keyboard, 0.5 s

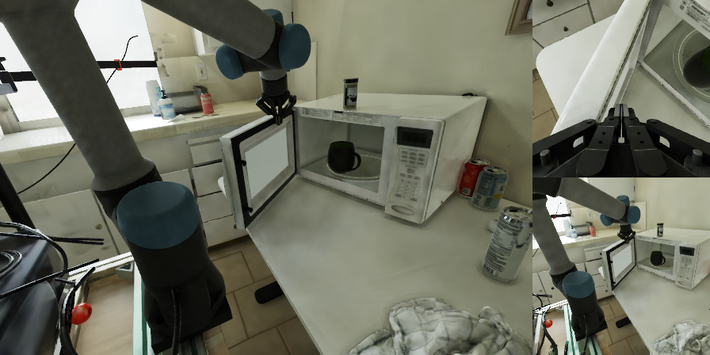R 24 169 815, 4 91 42, 99 0 -10, 1. Camera 469, -4 42 91, 100 9 0

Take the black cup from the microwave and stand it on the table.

> a14 r2 w3 i4 e1 l1 x1
